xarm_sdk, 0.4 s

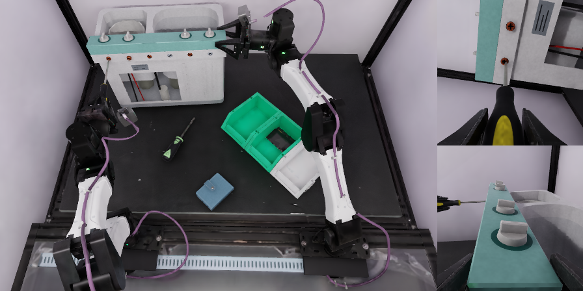R 539 52 311, 4 100 3, 100 -4 -1, 57. L 328 374 271, 100 10 -1, 0 -15 -99, 26. Camera -176 22 955, 47 3 -88, 4 -100 -1
right.set_servo_cartesian([538.9, 51.5, 311.4, -28.7, -88.3, -63.3])
right.set_gripper_position(562)
left.set_servo_cartesian([328.3, 374.2, 270.8, -90.8, -8.4, -84.4])
left.set_gripper_position(259)

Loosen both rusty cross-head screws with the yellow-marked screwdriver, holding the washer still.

right.set_servo_cartesian([540.9, 50.3, 311.5, -38.9, -88.0, -53.7])
right.set_gripper_position(503)
left.set_servo_cartesian([332.9, 376.4, 274.9, -90.5, -8.5, -84.5])
left.set_gripper_position(150)
